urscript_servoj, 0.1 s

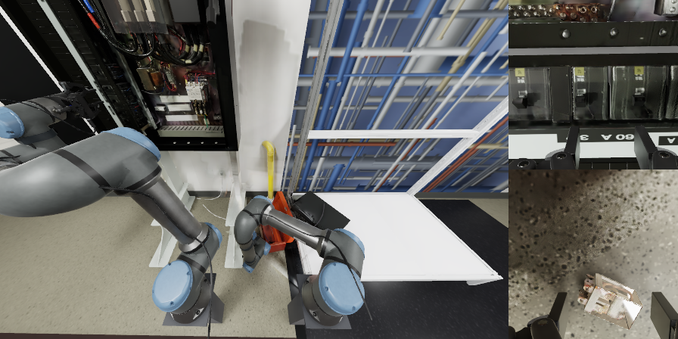R joints -36 -191 -87 8 90 123, 379 39 25, 0 0 -100, -94 -34 0, 61. L joints -20 -109 -80 9 20 89, 569 705 1206, 100 0 0, 0 0 -100, 42. Camera -107 3 1362, 76 1 -64, 1 -100 0
servoj([-0.6321, -3.3331, -1.5181, 0.1452, 1.5674, 2.1549]) # right
rq_move(76) # right
servoj([-0.3454, -1.8949, -1.3924, 0.1573, 0.3427, 1.5448]) # left
rq_move(132) # left

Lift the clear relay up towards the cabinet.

servoj([-0.6304, -3.3347, -1.5151, 0.1411, 1.5656, 1.6166]) # right
rq_move(131) # left
